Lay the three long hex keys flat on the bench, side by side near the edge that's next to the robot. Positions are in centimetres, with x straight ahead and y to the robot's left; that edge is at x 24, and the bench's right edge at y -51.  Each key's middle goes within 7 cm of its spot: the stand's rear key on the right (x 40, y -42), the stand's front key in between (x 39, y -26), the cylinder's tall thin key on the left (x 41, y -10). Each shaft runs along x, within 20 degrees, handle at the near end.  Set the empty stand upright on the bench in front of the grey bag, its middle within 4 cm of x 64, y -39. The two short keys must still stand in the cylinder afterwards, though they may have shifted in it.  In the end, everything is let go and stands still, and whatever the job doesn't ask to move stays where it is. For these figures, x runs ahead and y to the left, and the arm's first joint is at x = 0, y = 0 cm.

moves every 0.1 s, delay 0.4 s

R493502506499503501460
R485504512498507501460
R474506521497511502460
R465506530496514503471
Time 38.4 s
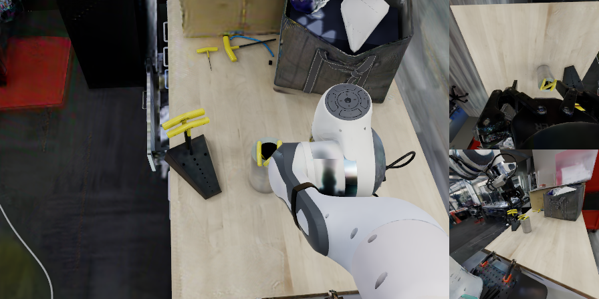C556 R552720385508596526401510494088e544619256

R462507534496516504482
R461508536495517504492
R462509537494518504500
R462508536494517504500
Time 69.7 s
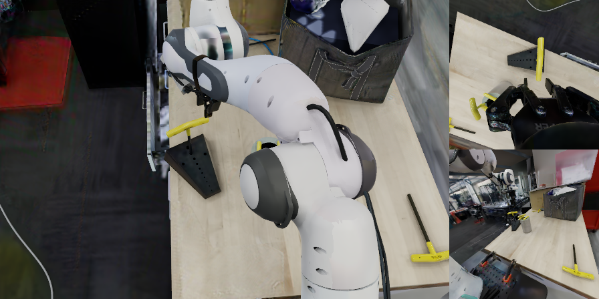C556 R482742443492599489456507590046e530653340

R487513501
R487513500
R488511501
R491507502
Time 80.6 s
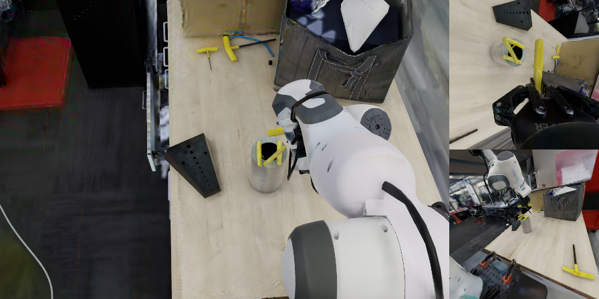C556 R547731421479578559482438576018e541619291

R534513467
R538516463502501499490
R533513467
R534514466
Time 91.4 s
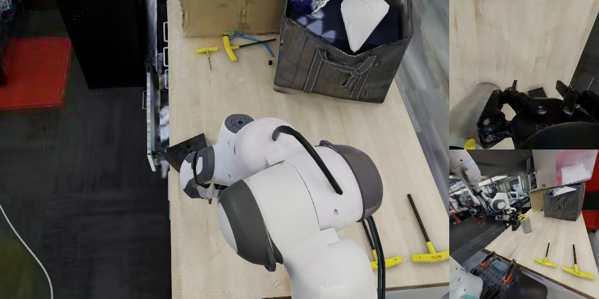C556 R495783398492600497404492474089e521636321

R489522521492494493500
R491521518493494493500
R491520515493495493500
R493519512493495494500
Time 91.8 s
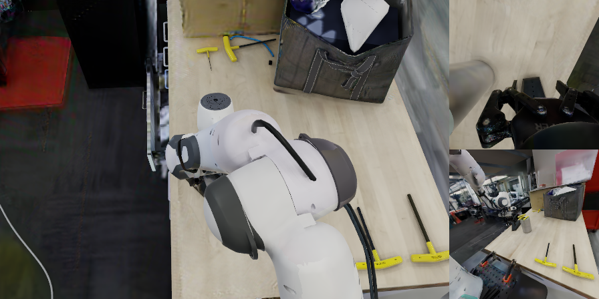C556 R489784408498600493407495464089e517642327

R494519508494496494500
R495519506494496494500
R496518504494496494500
R496518504494496495500
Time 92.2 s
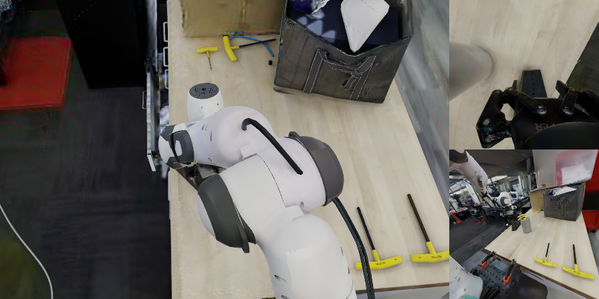C556 R485785415501600490409497459089e514647331

R497518504494496495500
R498518501494497495500
R500518498495498495500
R501517496495498496500
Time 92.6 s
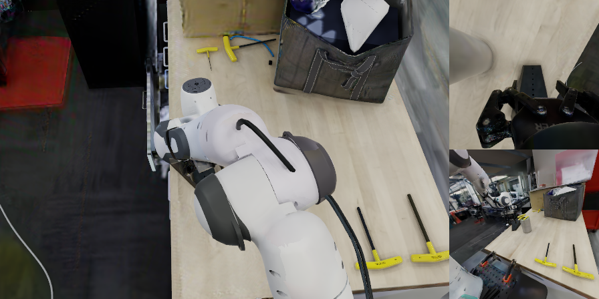C556 R483785418504599489410499456089e513651333

R502517494495499496500
R502516493495499496500
R502516493495499496500
R501515495496499497500
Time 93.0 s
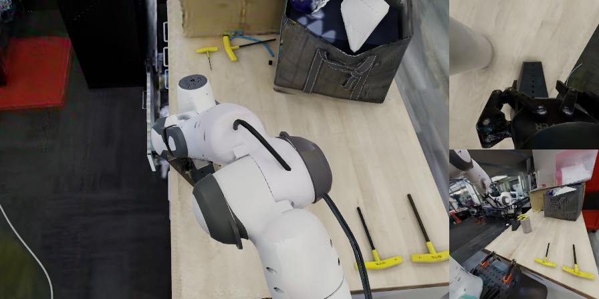C556 R482786420505599489411499454089e512653334

R500511497497499498500
R500506499
hold
R500498500
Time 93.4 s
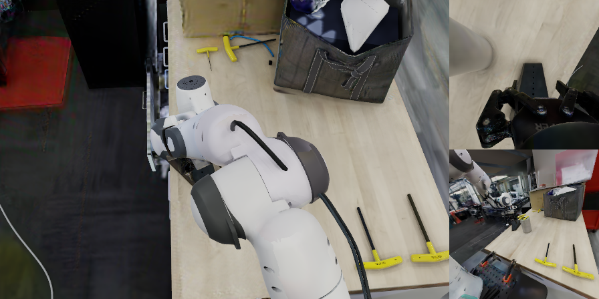C556 R483788419507599486412500453089e511655335

R500497499
R499497498
R499498497
R499498497
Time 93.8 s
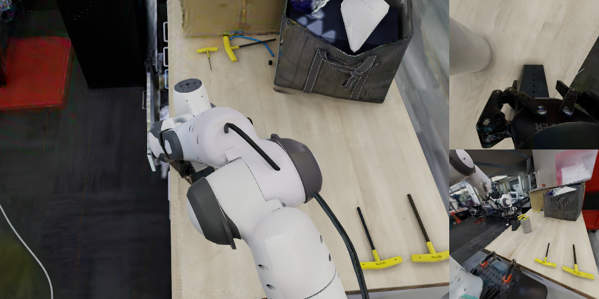C556 R483791419509598485412501452089e509657336

R499498497
R499498497
R499498497
R499498497
R500498497
R500498497
R501499497
R501507497
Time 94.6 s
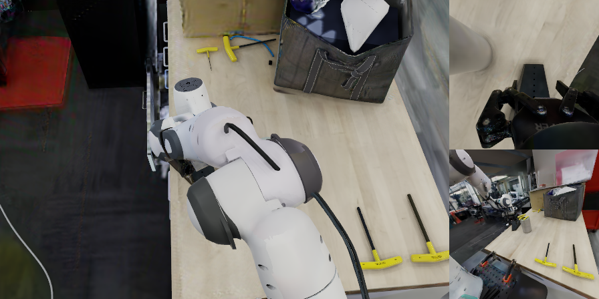C556 R483790419509598485412501453089e509657336

R501516498
R500522499
R499525502
R499526506
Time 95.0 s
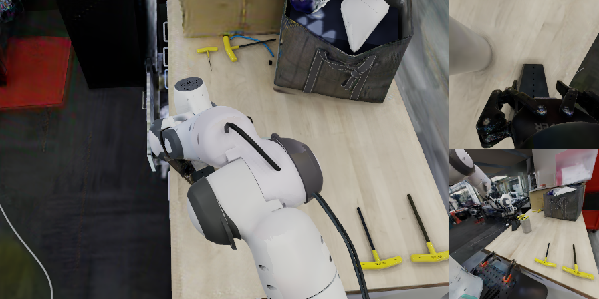C556 R483790419508598484412500453089e509657336

R498522508
R498520510
R497519511503500501500
R497519511503500501500
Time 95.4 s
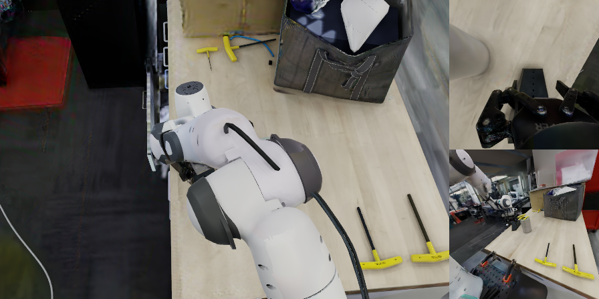C556 R484793416509598482412500453089e509658336

R496520511503500501500
R496520512503500501500
R496518512503500501500
R496515513503500501500
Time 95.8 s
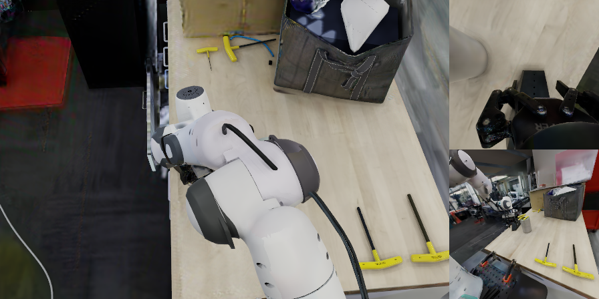C556 R484796416509598482412500453089e509659337

R496513513503500501500
R496511513503500502500
R496511513503500502500
R496511513
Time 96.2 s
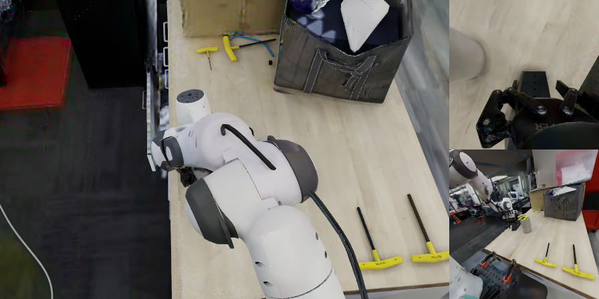C556 R484799415510598482412500453089e508660338

R497510511
R497508508
R498504505
R498501503
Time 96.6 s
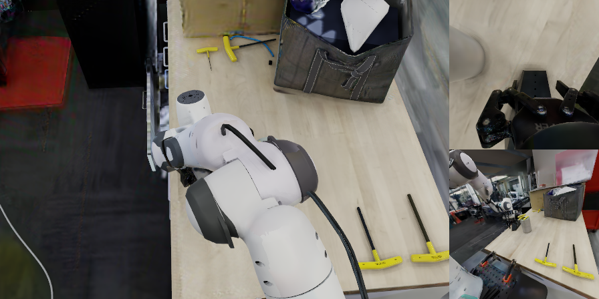C556 R484799416509598483412500453089e509661338

hold
R500498499
R501498498
R501498498
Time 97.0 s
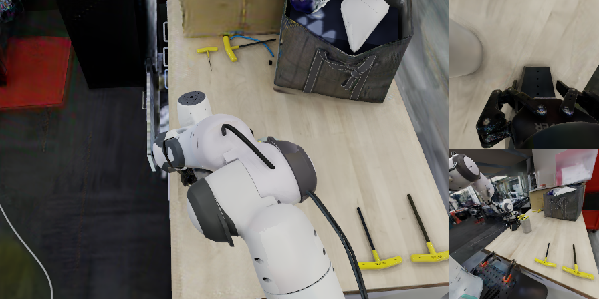C556 R483802419508599485412500453089e509664339

R501499498
R501499498
R501499498
R501499498
R501499498
R501499498499500499460
R501499498499500499460
R501499498499500499460
R501499497499500499460
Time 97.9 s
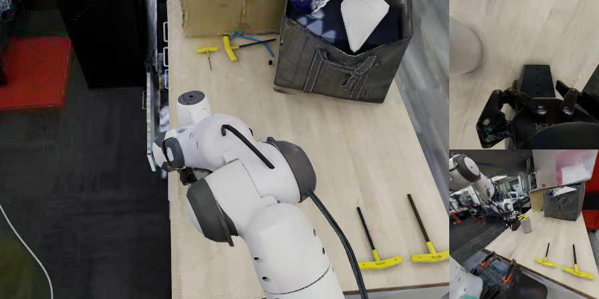C556 R483802419508599485412500453089e509664340

R501499497499500499460
R501499498499500499460
R501499498
R501499498
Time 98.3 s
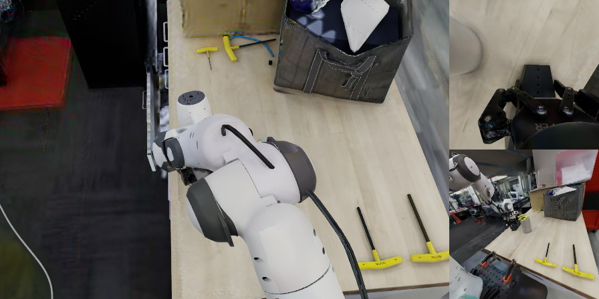C556 R483802419508599485412500453080e509664340

hold
hold
R499498499501503500490
R497498498501505500490
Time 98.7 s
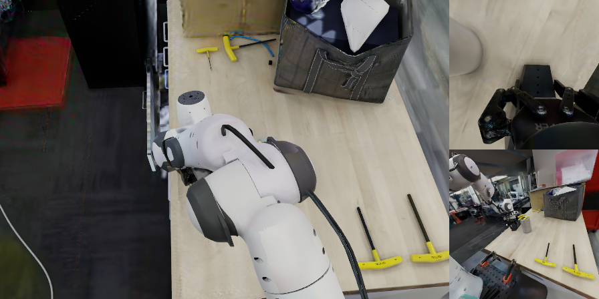C556 R483802419508598484412500453080e509664340

R491496496501512500490
R486494494501519500490
R481493494501525500490
R479492494501528500490
R479492497501529500490
